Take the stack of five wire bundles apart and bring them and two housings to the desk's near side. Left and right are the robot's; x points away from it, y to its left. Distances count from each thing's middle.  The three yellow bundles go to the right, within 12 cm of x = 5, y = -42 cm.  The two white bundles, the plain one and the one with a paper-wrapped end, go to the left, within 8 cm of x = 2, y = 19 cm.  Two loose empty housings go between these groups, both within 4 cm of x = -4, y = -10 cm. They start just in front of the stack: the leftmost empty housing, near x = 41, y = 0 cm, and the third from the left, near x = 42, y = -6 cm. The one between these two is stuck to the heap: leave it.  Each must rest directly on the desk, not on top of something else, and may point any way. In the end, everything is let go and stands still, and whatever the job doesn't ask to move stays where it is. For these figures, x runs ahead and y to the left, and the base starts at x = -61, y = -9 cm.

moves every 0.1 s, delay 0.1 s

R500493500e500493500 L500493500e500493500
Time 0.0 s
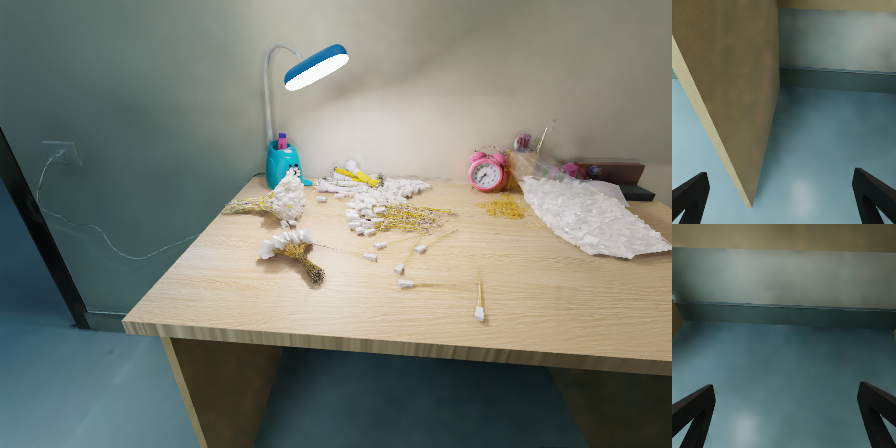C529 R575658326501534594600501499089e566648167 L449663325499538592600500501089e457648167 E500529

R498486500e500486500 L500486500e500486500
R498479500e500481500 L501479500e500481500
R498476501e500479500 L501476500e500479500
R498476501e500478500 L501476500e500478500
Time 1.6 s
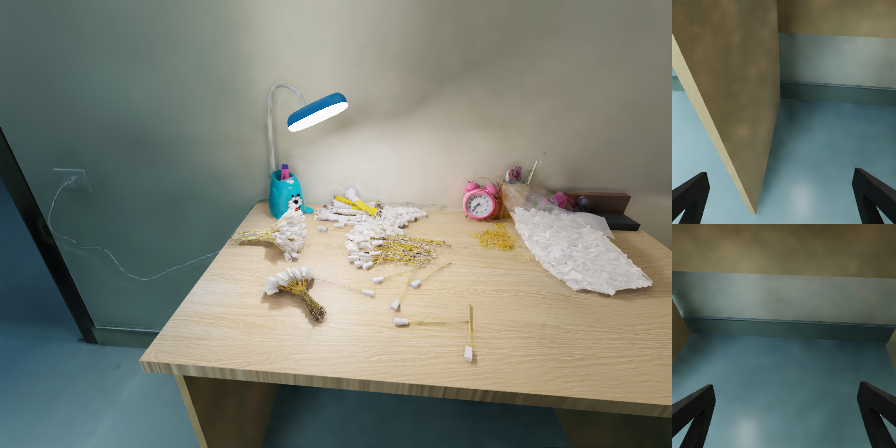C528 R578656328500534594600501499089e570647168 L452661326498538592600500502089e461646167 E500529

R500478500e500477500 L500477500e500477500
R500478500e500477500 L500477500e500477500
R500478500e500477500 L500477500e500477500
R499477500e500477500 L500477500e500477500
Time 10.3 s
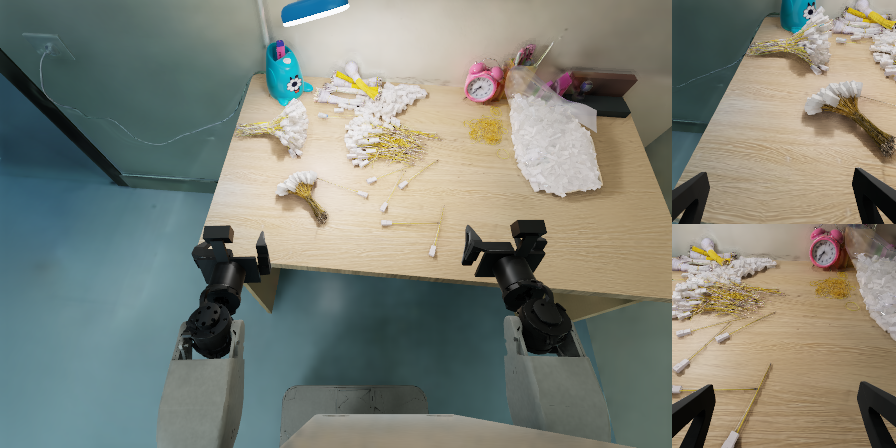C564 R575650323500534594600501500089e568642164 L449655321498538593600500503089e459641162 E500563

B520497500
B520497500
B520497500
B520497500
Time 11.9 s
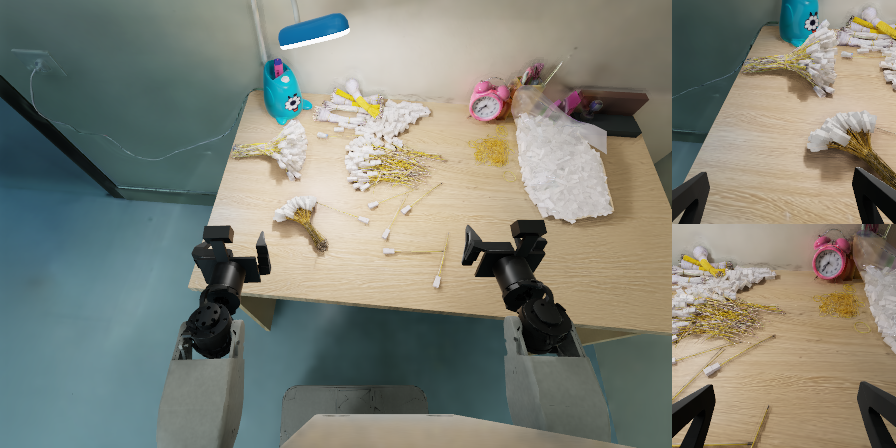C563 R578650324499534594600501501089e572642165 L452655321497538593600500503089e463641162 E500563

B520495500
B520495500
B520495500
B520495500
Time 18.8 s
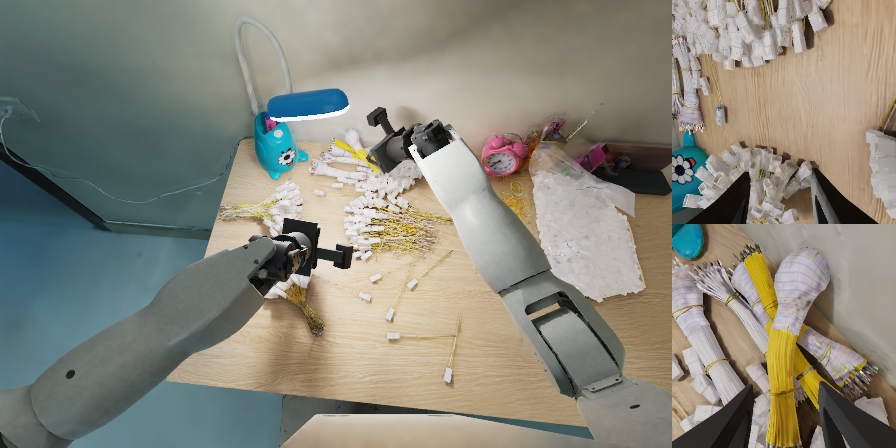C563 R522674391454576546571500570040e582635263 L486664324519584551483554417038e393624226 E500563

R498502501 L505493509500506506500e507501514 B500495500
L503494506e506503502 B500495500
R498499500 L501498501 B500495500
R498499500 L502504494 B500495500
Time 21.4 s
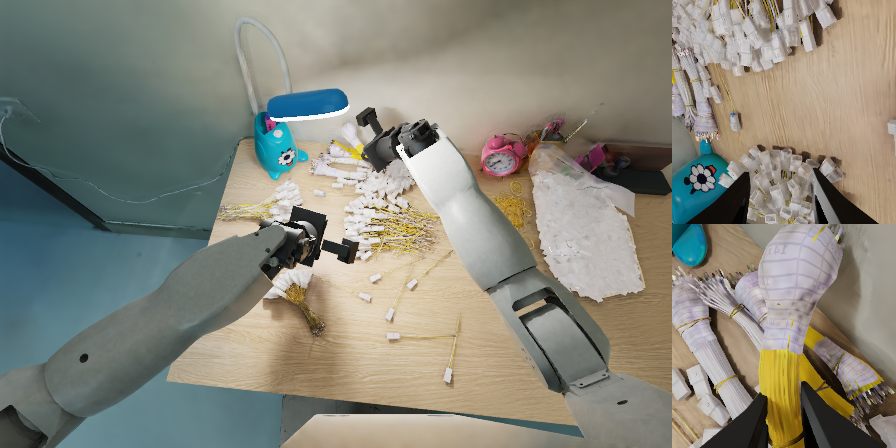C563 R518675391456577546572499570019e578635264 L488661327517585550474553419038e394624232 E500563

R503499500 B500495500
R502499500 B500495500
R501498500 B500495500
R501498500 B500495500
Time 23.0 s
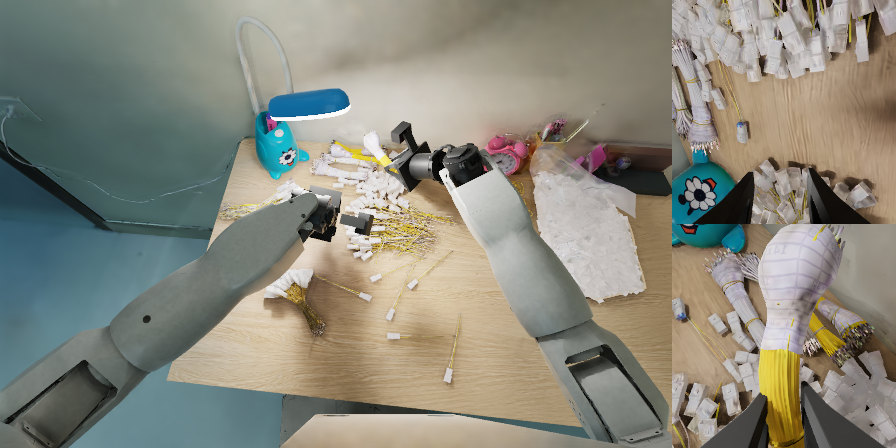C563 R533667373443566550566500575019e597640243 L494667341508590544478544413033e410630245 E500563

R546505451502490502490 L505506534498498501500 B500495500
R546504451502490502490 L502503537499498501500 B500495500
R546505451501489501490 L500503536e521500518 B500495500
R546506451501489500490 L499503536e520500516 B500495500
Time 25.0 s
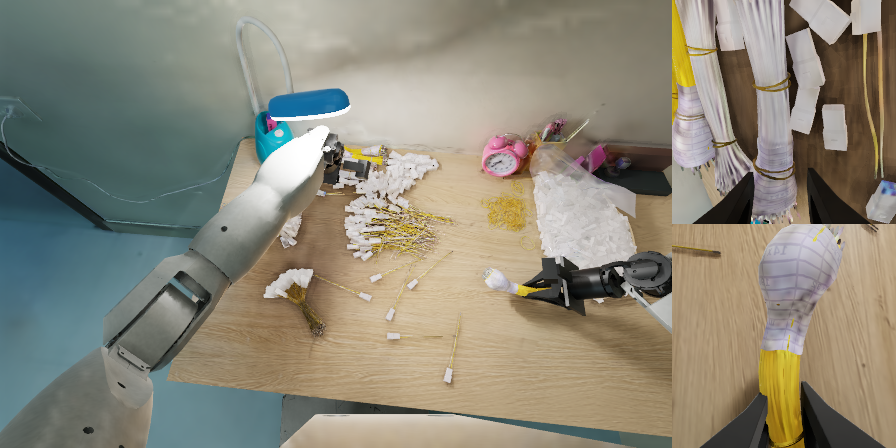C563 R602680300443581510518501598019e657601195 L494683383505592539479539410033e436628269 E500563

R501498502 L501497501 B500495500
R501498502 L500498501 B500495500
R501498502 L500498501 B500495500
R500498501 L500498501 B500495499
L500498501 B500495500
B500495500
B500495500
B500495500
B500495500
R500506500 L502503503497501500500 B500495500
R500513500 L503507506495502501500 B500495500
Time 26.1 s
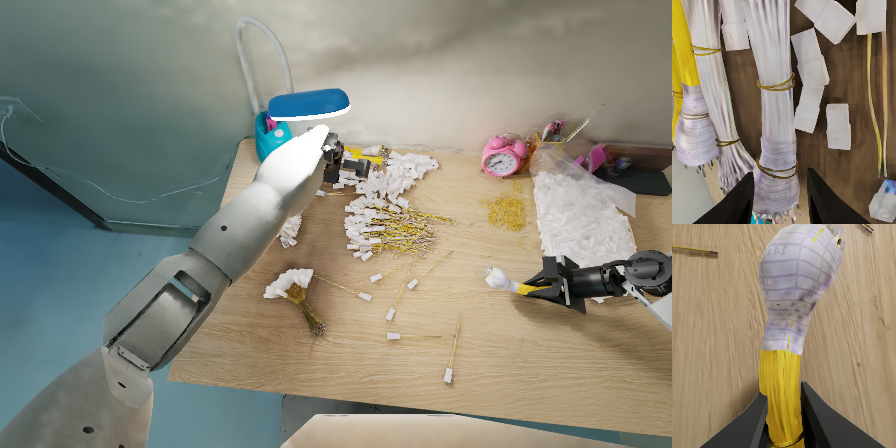C563 R602680301443582510518500598019e657601195 L494683384505592539479539410033e437628269 E500563

R500516500 L503509508493502501500 B500495500
R499516499 L504509506492503501500 B500495500
R498511499 L503509504492502501500 B500495500
R499508501 L501509503493501501500 B500495500
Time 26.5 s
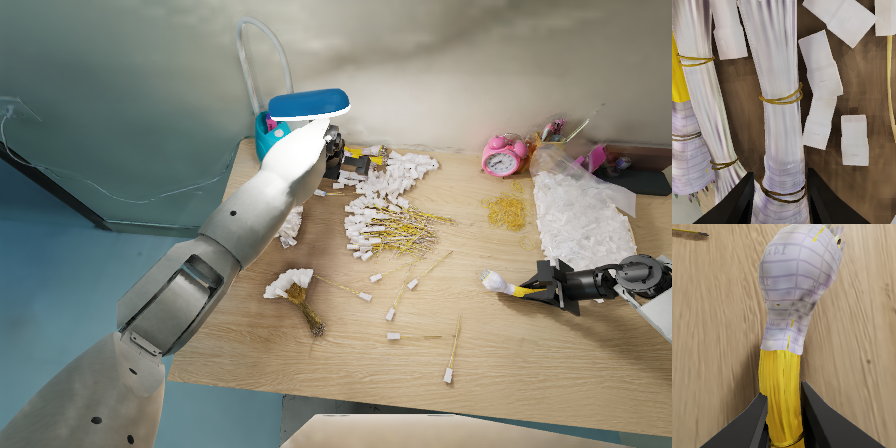C563 R603686301444582510518500598019e656603196 L495687386506595530476531408033e441625274 E500563

R499505500 L501506501496501501467 B500495500
R499503501 L501503500499501501467 B500495500
R500502500500501500516 L500501499500500500476 B500495500
R499502499499501500516 L499501498499500500476 B500495500
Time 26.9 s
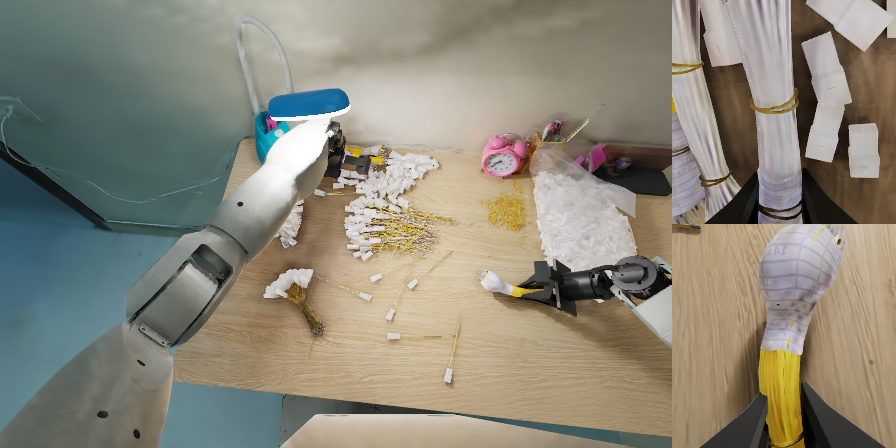C563 R603687302444582511518500598019e655604196 L495689387506597526475526407025e444624277 E500563

R499495498499500501515 L499498497501500501476 B500495500
R499487498 L499494497502500501490 B500495500
R500477497 L499488494506500500490 B500495500
R500469497 L496484492508500500490 B500495500
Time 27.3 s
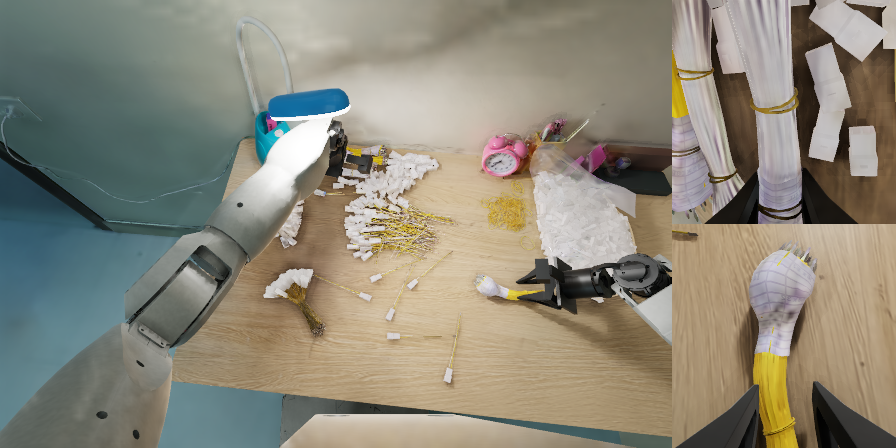C563 R602684303443581512519499598033e656604196 L497687387507596528475529408025e443624276 E500563

R500469495 L493485487509500501490 B500495500
R499471493 L492485485509500501490 B500495500
R499484493 L493491489505500501490 B500495500
R499497493 L496498494 B500495500
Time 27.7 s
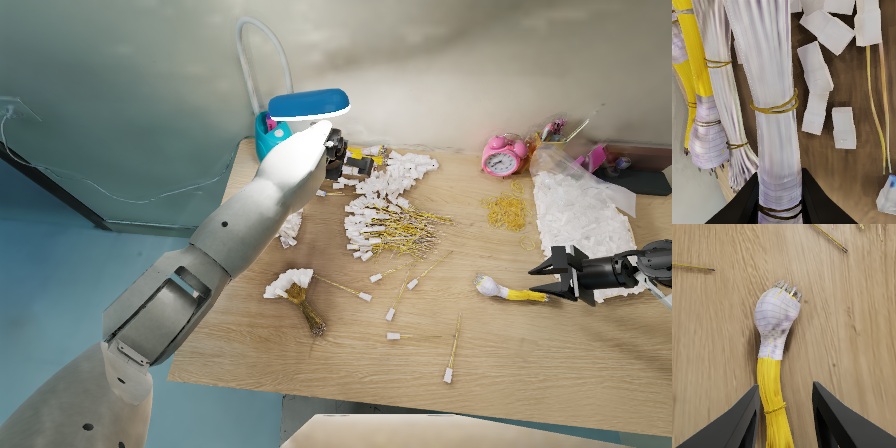C563 R603671304443582513519498598033e659598196 L496680383507592539474540412025e436627270 E500563

R500503494 L497502498 B500495500
R499503494 B500495500
R500501496 B500495500
B500495500
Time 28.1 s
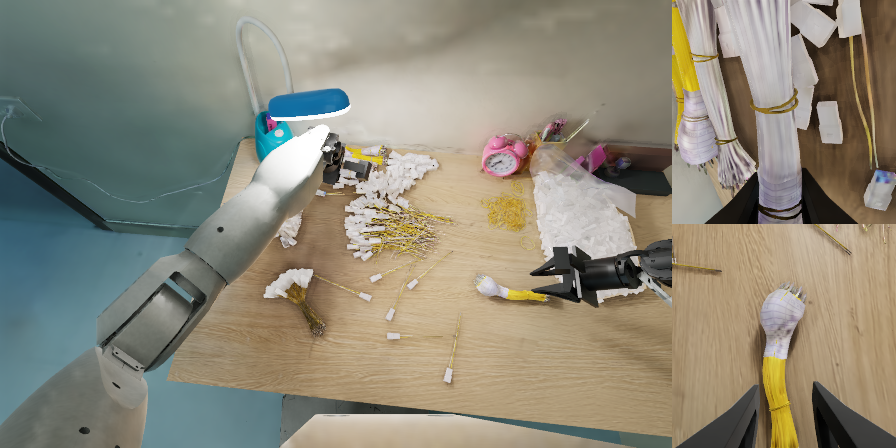C563 R603671302444582511518499598033e660596195 L495681382506592539475539412025e434628269 E500563

B500495500
B500495500
B500495500
R490498507501498502500 L502494491500498498490 B500495500
R481497515501496503500 L505488483499497495490 B500495500
R474494523502495505500 L507484474499497493490 B500495500
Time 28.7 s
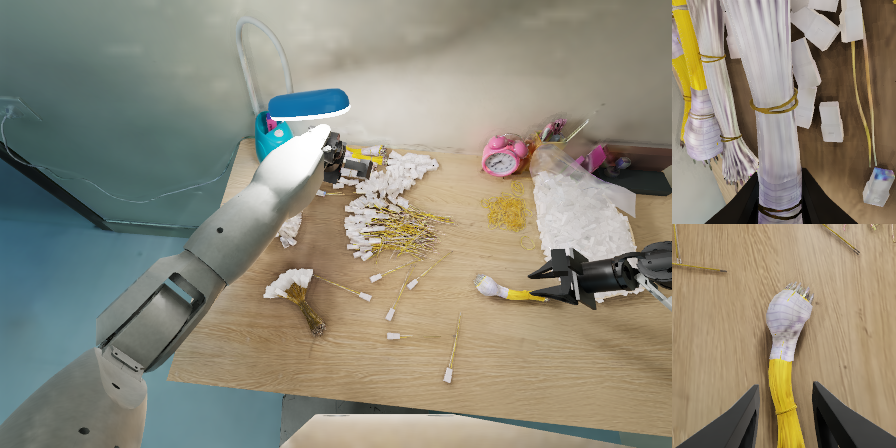C563 R600673301442581509517502599033e659598196 L496678381507591540477541412025e433628268 E500563

R474488531504496505500 L504488468498496493490 B500495500
R473487533504495505500 L502491464497496494490 B500495500
R472489531503495506500 L503492462497496495490 B500495500
R469491531503494506500 L504492461498497495490 B500495500
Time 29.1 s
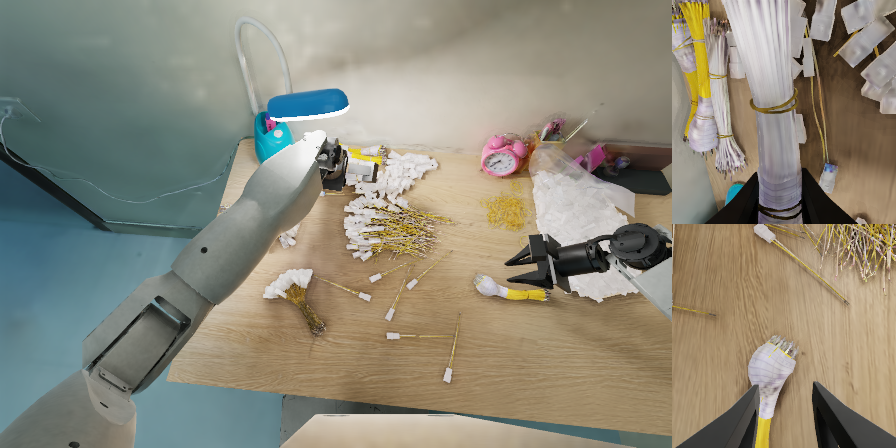C563 R589671309435576505510502599033e654606205 L499672370513591540485541410025e429631260 E500563

R467490534503494506500 L504492460499497495490 B500495500
R466490535503495504500 L503495458499497496490 B500495500
R464490537504495503500 L502496456498498496490 B500495500
R462492537503496499500 L502495455498498496490 B500495500
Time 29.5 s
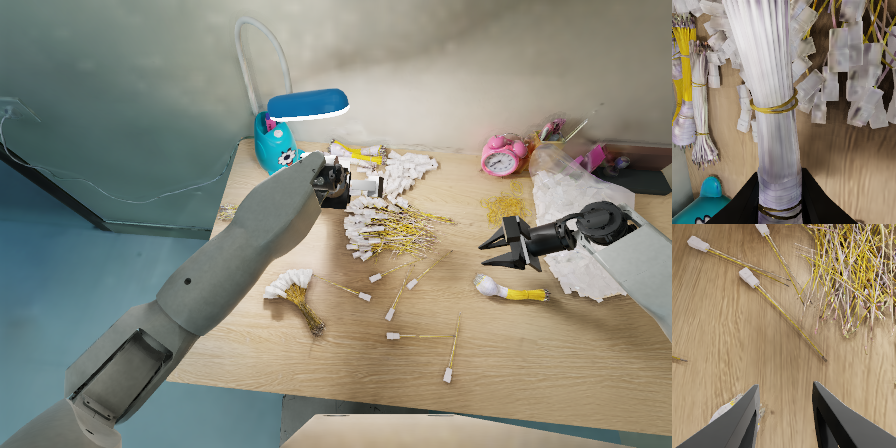C563 R576670319430572500502501600033e646616216 L502668355517590540492541409025e424634251 E500563

R462494537502497496500 L500494455499498496490 B500495500
R461493539503497494500 L494495454498499497490e488508461 B500495500
R460493540503497494500 L488496452497500497490e487507457 B500495500
R458493541503498493500 L476498453497501498490 B500495500
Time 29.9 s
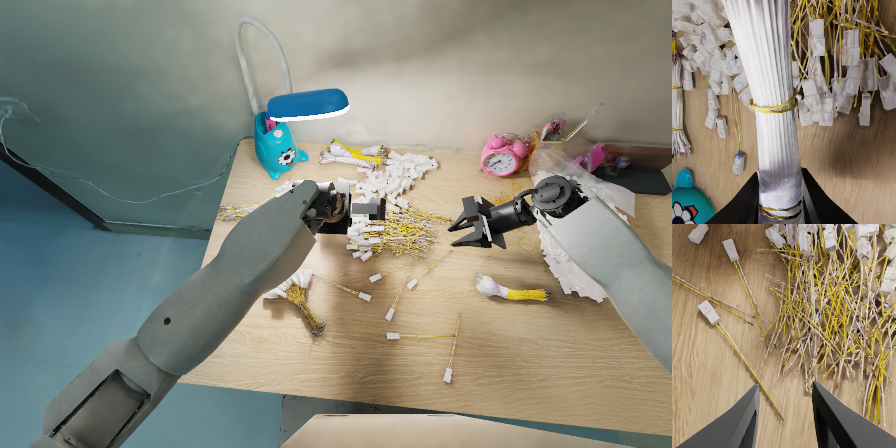C563 R562671330435576498497500600033e636623231 L501664339521590539496541409025e418636238 E500563

R457494541502498493500 L468499452496503499490 B500495500
R455494541502497492500 L457500455495503500490 B500495500
R455494543502497492500 L454499458495504501490e461483457 B500495500
R452493545503497492500 L456501460496505501490e463480459 B500495500
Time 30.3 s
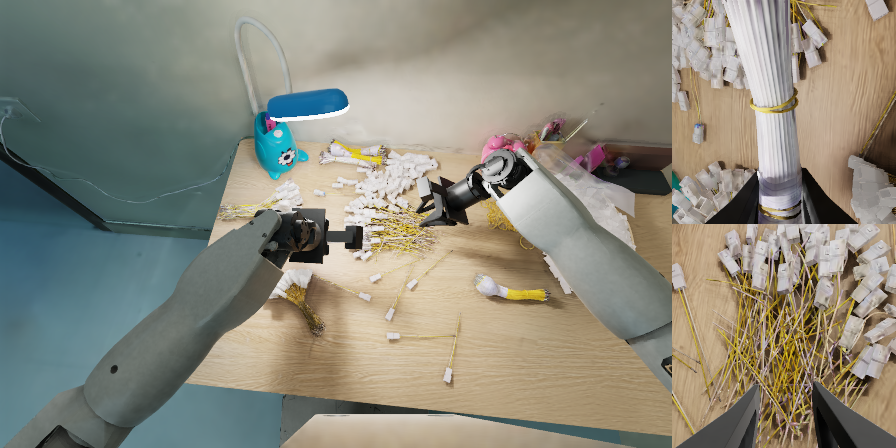C563 R545673343444583495493501600033e623626248 L489662322525591534495537407025e407634223 E500563

R451492546503498492500 L459504461496505502490 B500495500
R451492544502497491500 L460507461495507503490 B500495500
R452493543502497491500 L456507468496507504490 B500495500
R458494542503499490500 L455506472497506505490 B500495500
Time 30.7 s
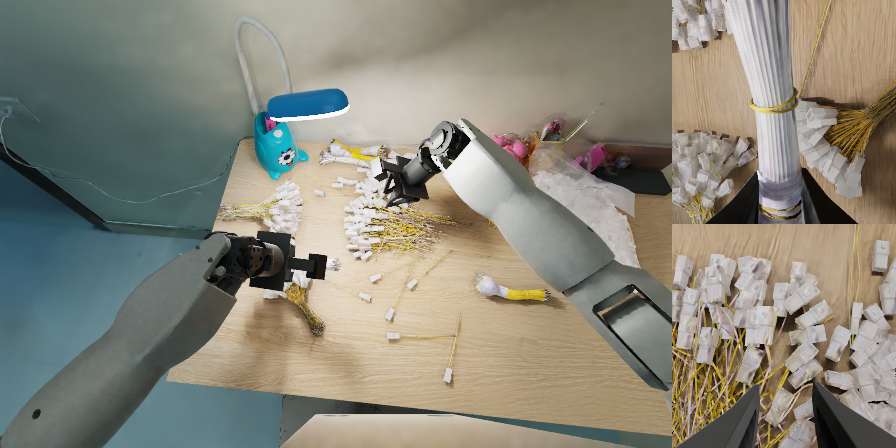C563 R528675358456589494489501599033e606625266 L474663308526593528487532406025e393625209 E500563

R462496539503500490500 L458507472497506505490 B500495500
R469499534502502489500 L460507472497507505490 B500495500
R474502532502503488500 L461509471497507504490 B500495500
R478505528502503488500 L463514474498507506490 B500495500
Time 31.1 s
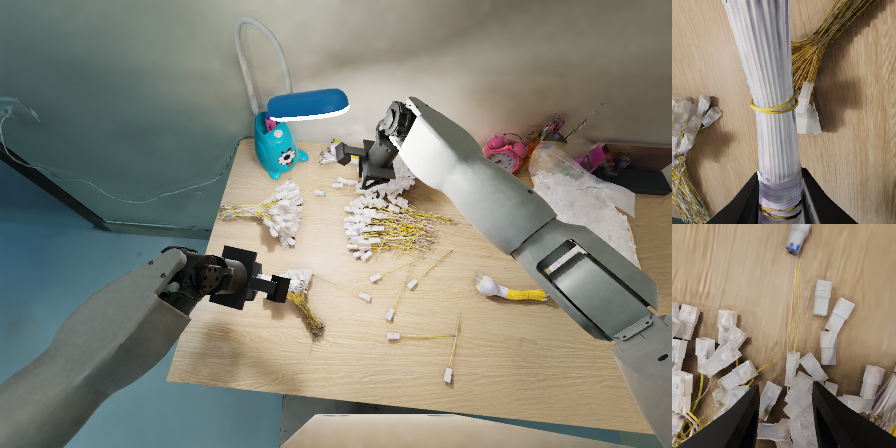C563 R514677370470595496490501600033e588620280 L458664300523594524477529407025e380612201 E500563

R480506526502503488500 L464520474498508507490 B500495500
R485507519502502492500 L470528478499508508490 B500495500
R489507514502502495500 L473533483501507509490 B500495500
R495504507 L481530488501506508490 B500495500
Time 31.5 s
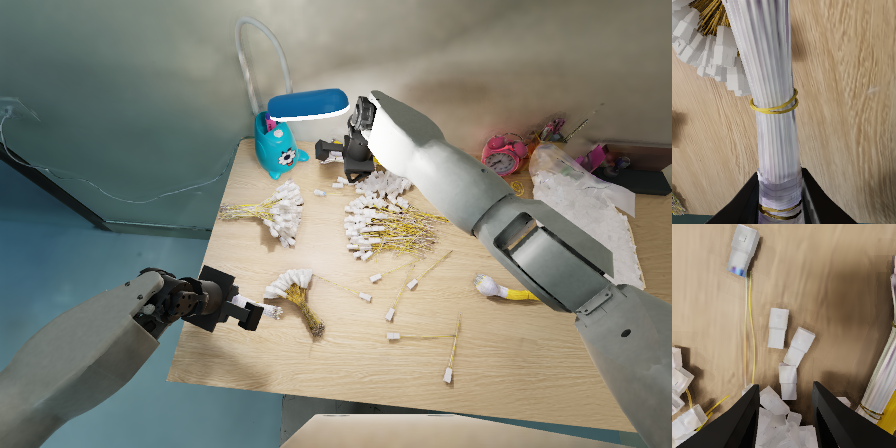C563 R507681378483598498494501600033e575616288 L445672292516596522465526410025e372601195 E500563

R501504504 L488523492501504505490 B500495500
R503500503 L494511496500502502490 B500495500
R502499503 L497503498 B500495500
R502497503 B500495500
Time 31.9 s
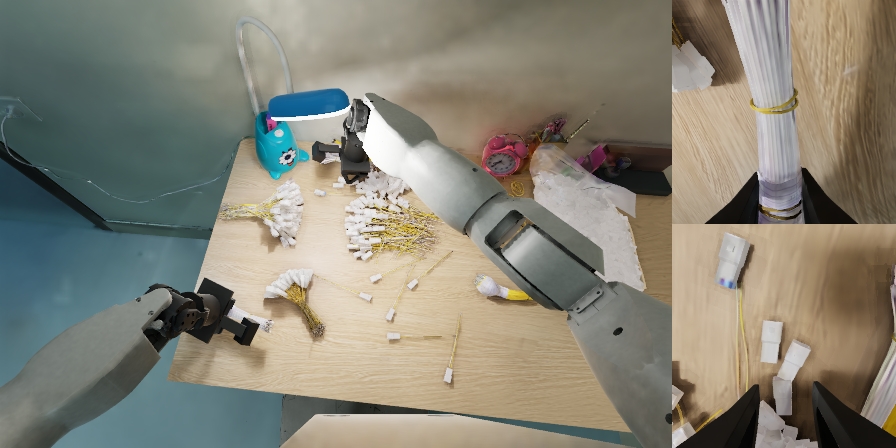C563 R506683378484599498495501600033e572615288 L441680290511597523459525412025e372599194 E500563

R502497503 B500495500
R502497503 B500495500
R502497503 B500495500
R501498503 B500495500
R501498502 B500495500
R500498501 B500495500
R500498501 B500495500
R500498501 B500495500
R500498501 B500495500
R500498501 B500495500
B500495500
B500495500
B500495500
R502502500 B500495500
R505504500 B500495500
R504507499500499500500 B500495500
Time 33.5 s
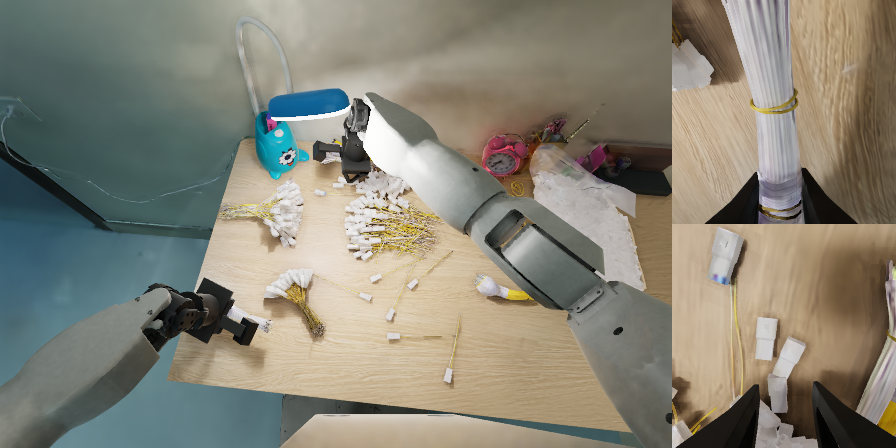C563 R507684379485599499495500600033e572615288 L441680290511597523459525412025e371599194 E500563

R502509498 B500495500
R501508498501500500500 B500495500
R499507498 B500495500
R498506496 L500506501 B500495500
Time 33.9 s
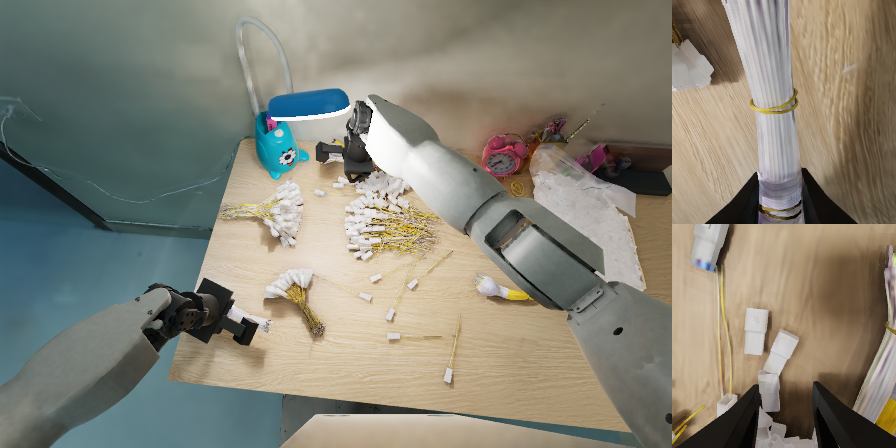C563 R508685380485599501494498600033e572615288 L441680290511597523459525412025e372600194 E500563

R498504496 L500513500 B500495500
R500502497499499500491 L500516501 B500495500
R502502497499499500491 L502514501 B500495500
R504502497499500500489 L501509504 B500495500
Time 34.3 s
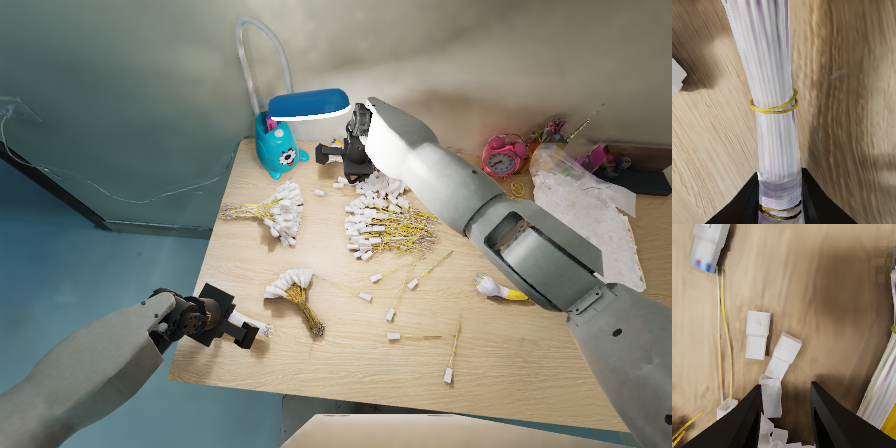C563 R508686380485599501494498600027e572616288 L440686288510597521459523412025e373601193 E500563

R506501498500500500495 L501507503 B500495500
R505503497500500500495 L501504503 B500495500
R504504498 L501502503 B500495500
R502503498499500500491 L502500502501500500515 B500495500
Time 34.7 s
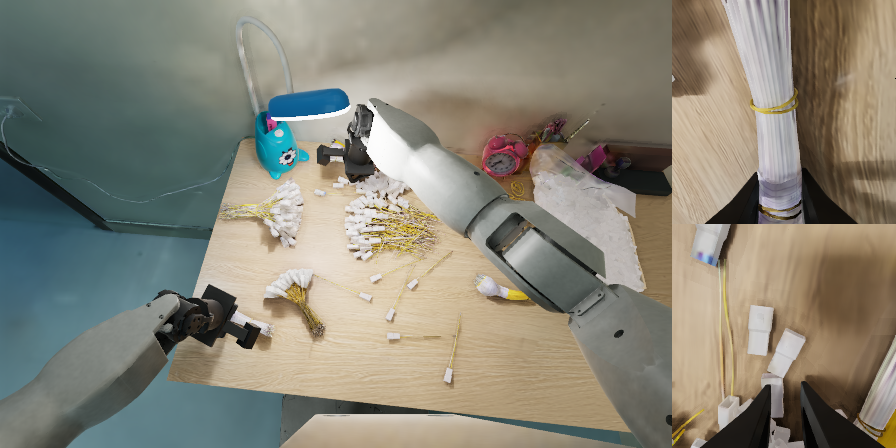C563 R509687380485599501493498600018e573616287 L440688289511597521459524412025e374603193 E500563

R501502498499500500491 L502500503501500500515 B500495500
R502499498 L500492501501500500514 B500495500
R502495498 L500485499 B500495500
R501488498 L498476495 B500495500
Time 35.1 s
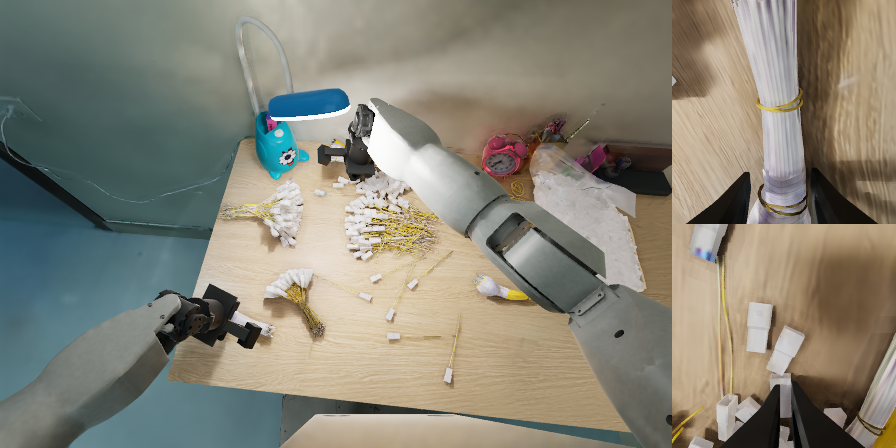C563 R509687380485599501493498600007e573616287 L441687289511597522459525412038e374602193 E500563

R502482497 L496471491 B500495500
R503487498 L496469489 B500495500
R503494500 L496469488 B500495500
R502499499 L498482491 B500495500
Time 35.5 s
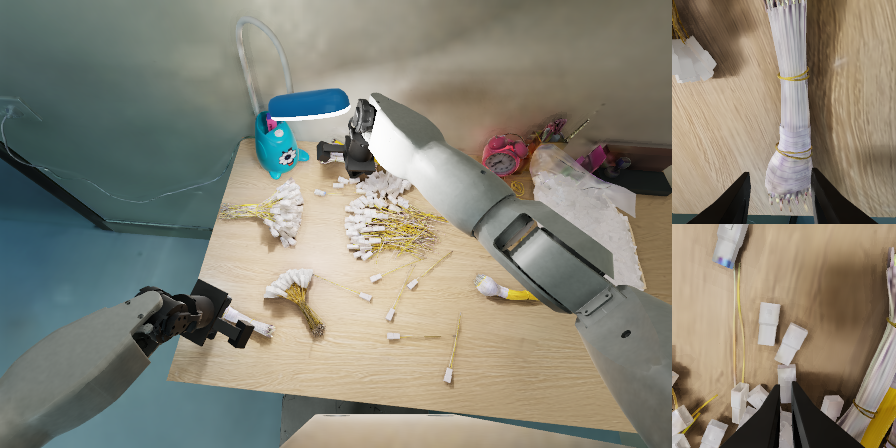C563 R509682379484599501493498600007e575616287 L440675288512596524459527413038e369595193 E500563

R502499499 L499495493 B500495500
L500502495 B500495500
R502500499 L500501498 B500495500
B500495500
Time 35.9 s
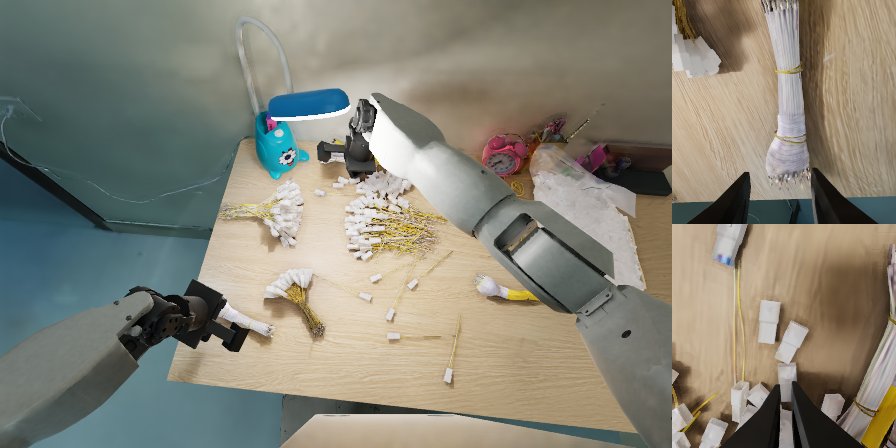C563 R510683379484599501493498600007e576616287 L439672287511597523458526413038e366590193 E500563

B500495500
B500495500
B500495500
B500495500
R501502501500501500518 B500495500
R501506502500501500518 B500495500
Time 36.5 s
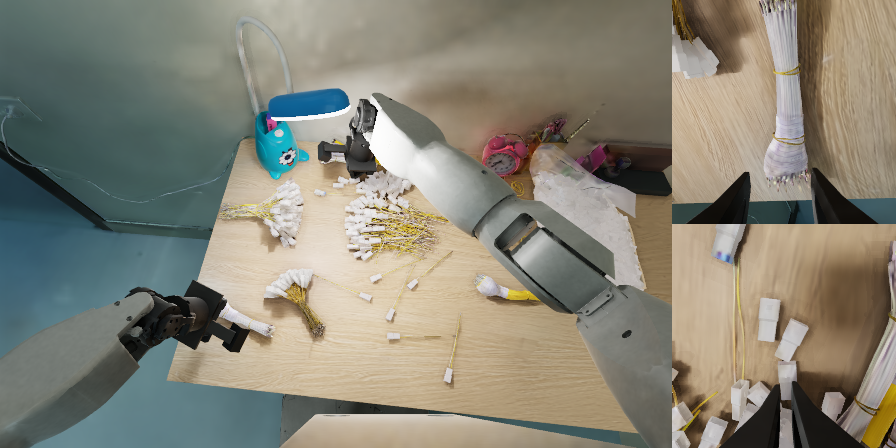C563 R510683379484599500494499600011e576616287 L439672286511597523458526413038e366590193 E500563

R499509501500500500511 B500495500
R497510501 B500495500
R494508499 B500495500
R494507498 B500495500
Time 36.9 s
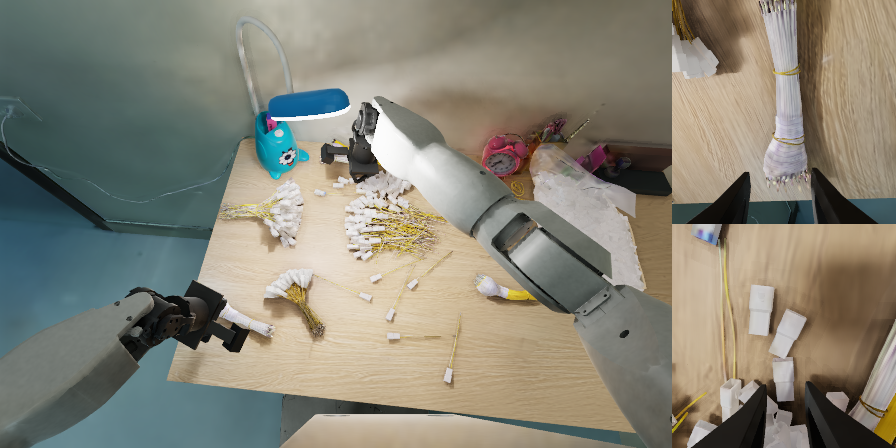C563 R512686380485599500495499600024e575616287 L439672286511597523458526413038e366590193 E500563

R496505498 B500495500
R497504499 B500495500
R497502499 B500495500
R497501499 B500495500
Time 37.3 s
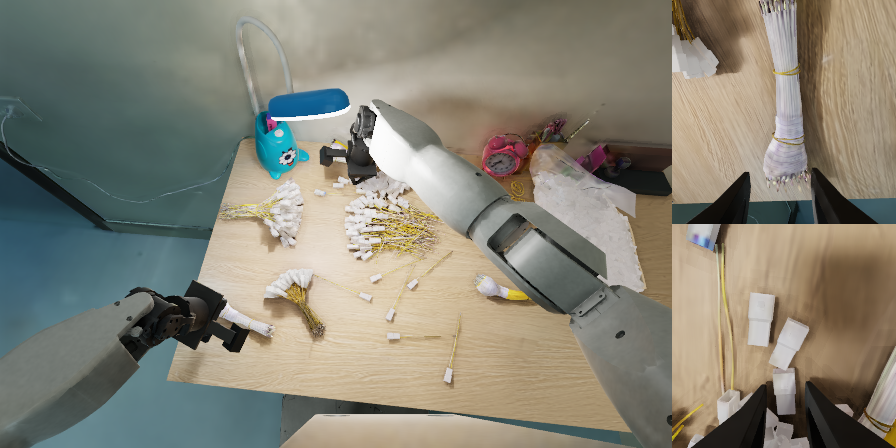C563 R511688379485599500494499600024e573616287 L439672286511597523458526413038e366590193 E500563

R497500499 B500495500
R497500499 B500495500
R497500499 B500495500
R497499499 B500495500
R498500499 B500495500
B500495500
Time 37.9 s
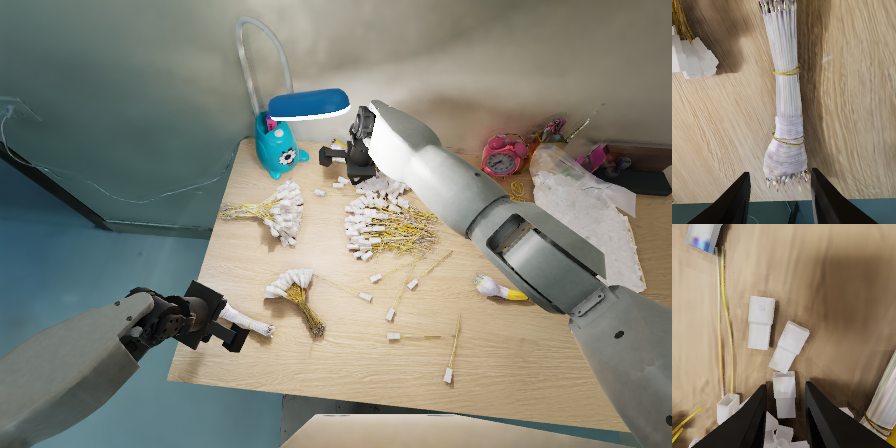C563 R510688379485599500494499600024e573616287 L439672286511597523458526413038e366590193 E500563

B500495500
B500495500
B500495500
B500495499
B500495500
R500499500499501500500 B500495500
R500499500 B500495500
R500499500499500500493 B500495500
R500498501499500500493 B500495500
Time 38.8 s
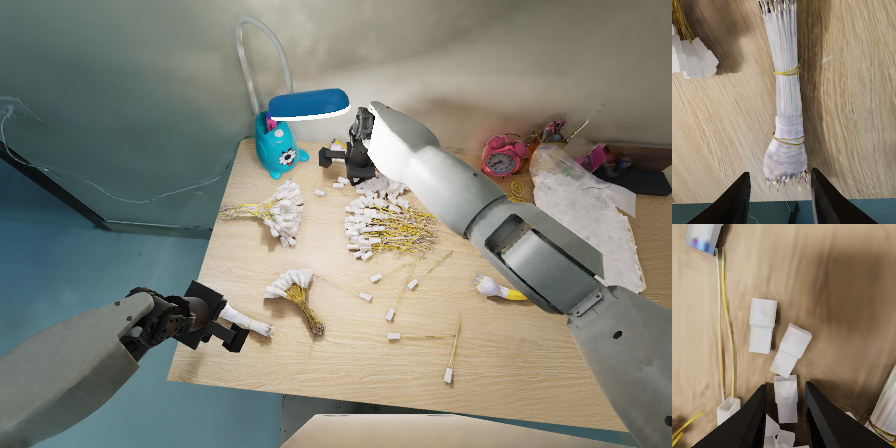C563 R510689379485599500494499600023e572617287 L439672286511597523458526413038e366590193 E500563

R500498501499501500487 B500495500
R500499501499500500492 B500495500
B500495500
B500495500
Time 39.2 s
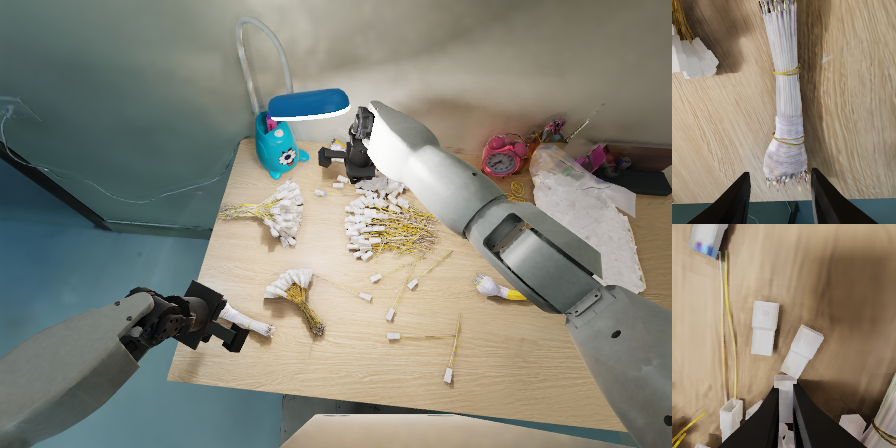C563 R510689379485599498494501600010e572616287 L439672286511597523458526413038e366590193 E500563

B500495500
B500495500
B500495500
R501496499 B500495500
R501492499 B500495500
R500485499 B500495500
R501480499 B500495500
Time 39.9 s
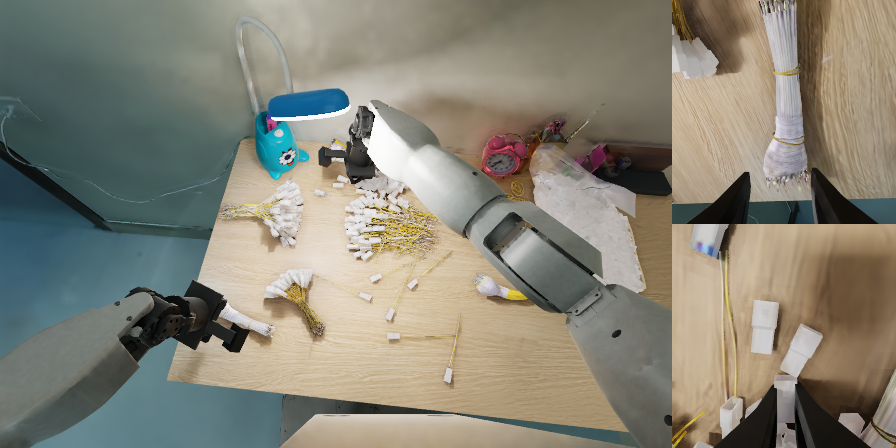C563 R510688379485599498494501600011e572616287 L439672286511597523458526413038e366590193 E500563

R501485500 B500495500
R502491502 B500495500
R501495501 B500495500
R500496500 B500495500
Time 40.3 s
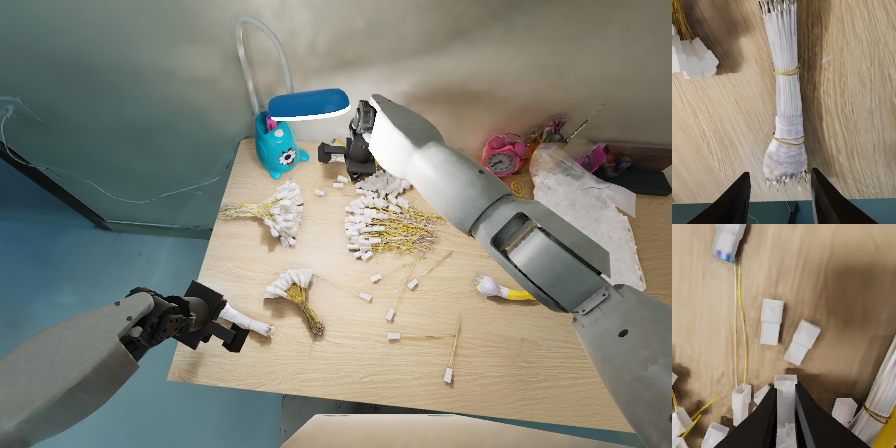C563 R510684378484599498494501600011e574616288 L439672286511597523458526413038e366590193 E500563

R500497501 B500495500
R500497501 B500495500
R499497501 B500495500
R500497501 B500495500
R500498501 B500495500
B500495500
B500495500
B500495500
R502491496500500501500 B500495500
R504484492500499502500 B500495500
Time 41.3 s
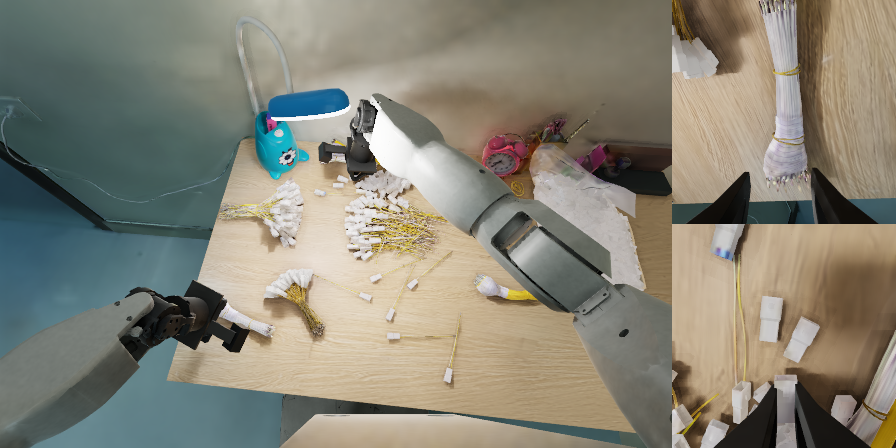C563 R510684378485599498494501600011e575616288 L439672286511597523458526413038e366590193 E500563

R509480489500498502500 B500495500
R514481488500498503500 B500495500
R517486484499497503500 L511495507502499500500 B500495500
R517490480499496503500 L522492515505498500500 B500495500
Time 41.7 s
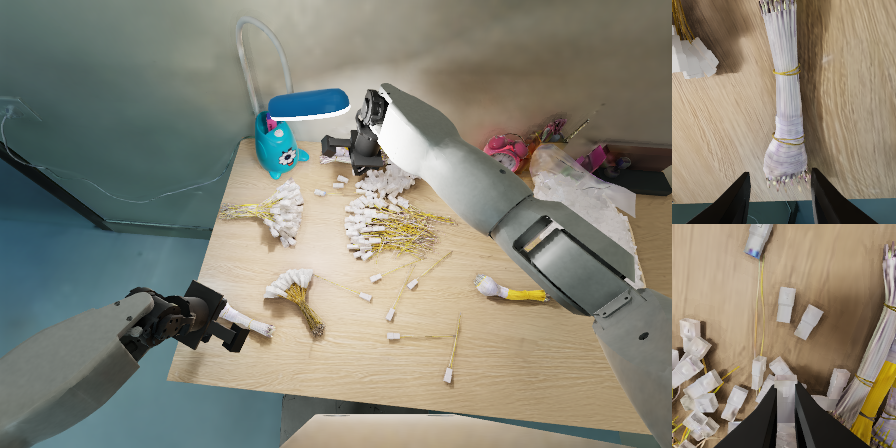C563 R513674375482598499491499600011e583616286 L439673286510597523458525413038e367592193 E500563

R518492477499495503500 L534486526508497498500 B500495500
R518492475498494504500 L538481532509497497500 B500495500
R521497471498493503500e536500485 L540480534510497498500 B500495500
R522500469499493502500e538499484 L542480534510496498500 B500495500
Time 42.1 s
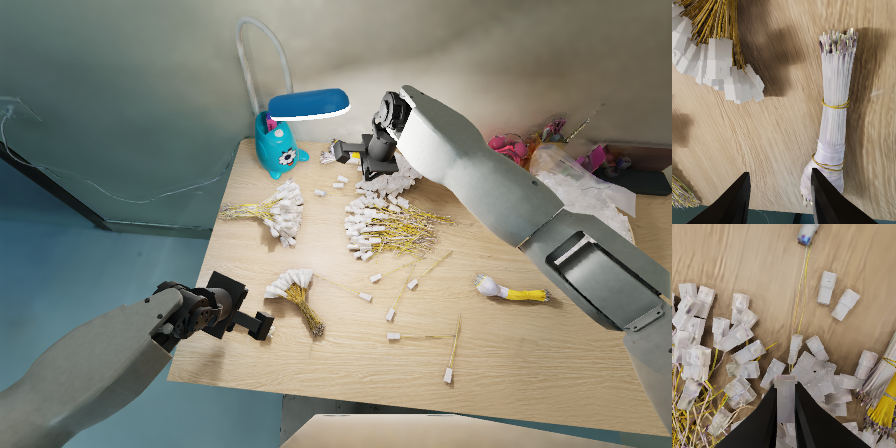C563 R518670367477597496483500599010e594618281 L451670293510595531462532413038e374604196 E500563

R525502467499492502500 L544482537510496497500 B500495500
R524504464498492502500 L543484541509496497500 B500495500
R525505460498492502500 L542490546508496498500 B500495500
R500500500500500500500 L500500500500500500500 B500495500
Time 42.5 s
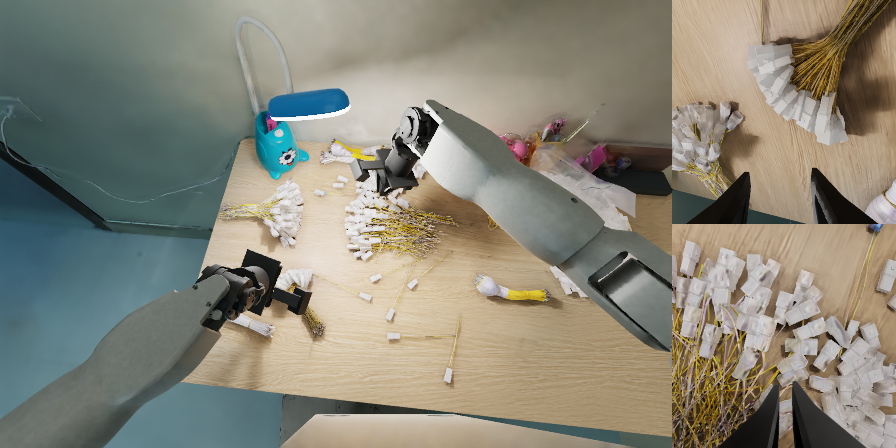C563 R526669355475597493472500596008e607618275 L467666306509591541466542416038e386619203 E500563

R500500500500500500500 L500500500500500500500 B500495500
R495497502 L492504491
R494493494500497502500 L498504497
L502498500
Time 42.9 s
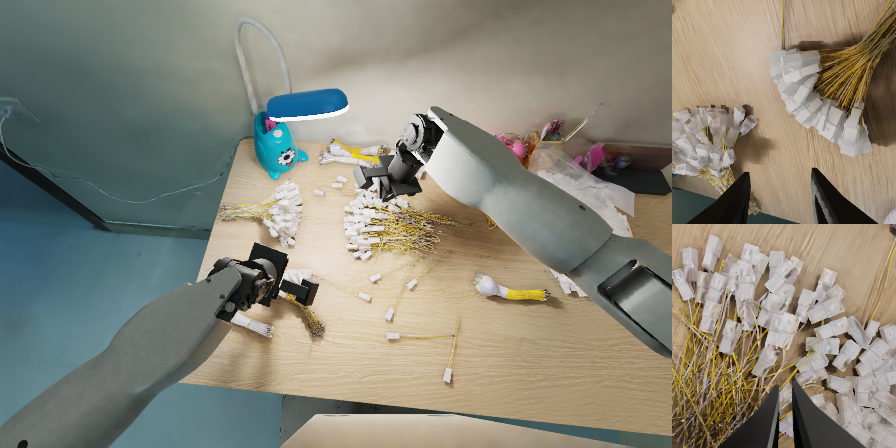C563 R527670353475596492469500595008e609619273 L468667308508590542467542416038e389622206 E500563

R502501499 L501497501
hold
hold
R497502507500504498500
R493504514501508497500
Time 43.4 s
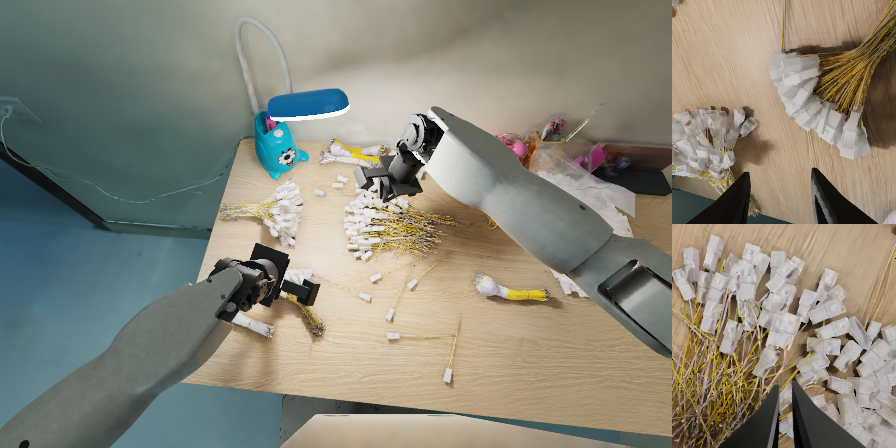C563 R527670353475596492470501596008e609619274 L468667308509590542467542416038e389622206 E500563

R486507525502511496500
R479508530502512495500
R478509530502509496500e468493521
R481509527502506498500e471492519
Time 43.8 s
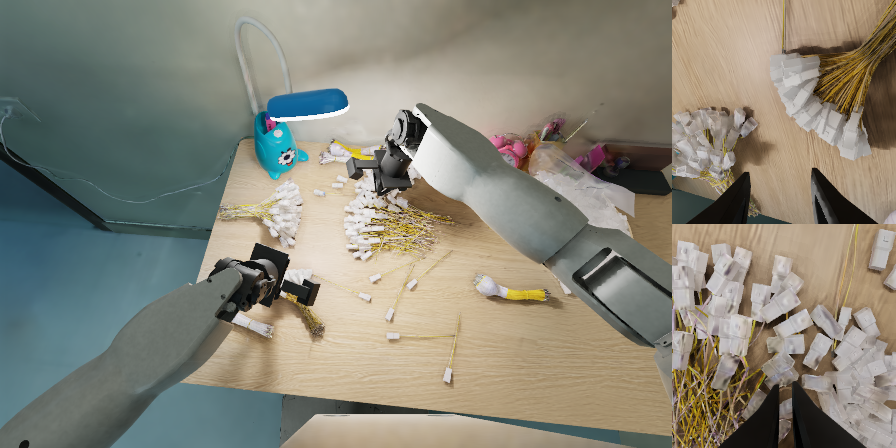C563 R524675362481598496485501599008e601619278 L468667308509590542467542416038e389622206 E500563

R488506520501503499500
R494505515
R496501508
R497499504
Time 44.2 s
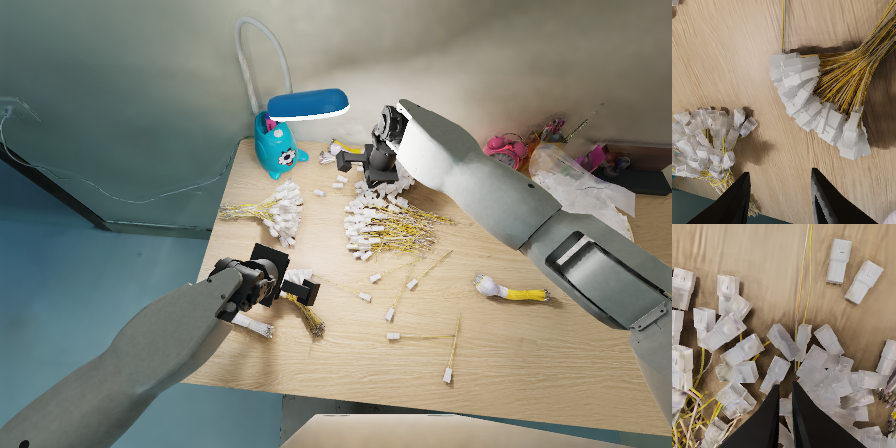C563 R521679368483598497490501599008e594617282 L468667308509590542467542416038e389622206 E500563

R497498501
R497497501
R497497501
R497498501
R498498501
R498498501
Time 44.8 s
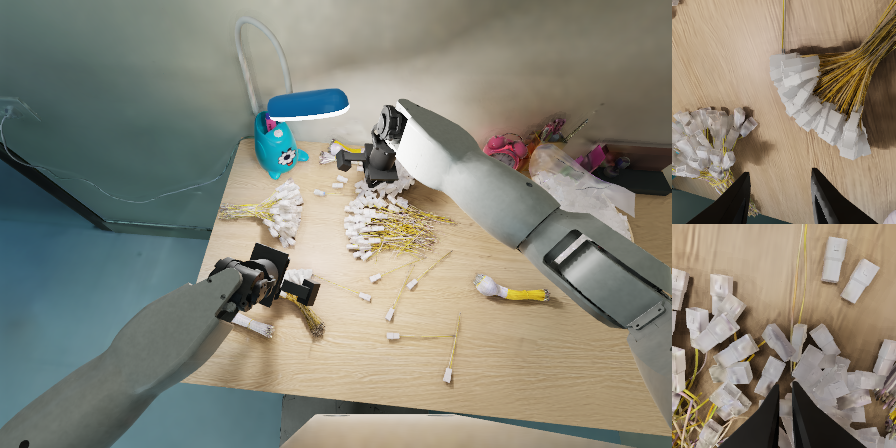C563 R520679369483598498490500599008e593617283 L468667308509590542467542416038e389622206 E500563

hold
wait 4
R498500498500495500500
R496501497500489500500
R494501496499487500500
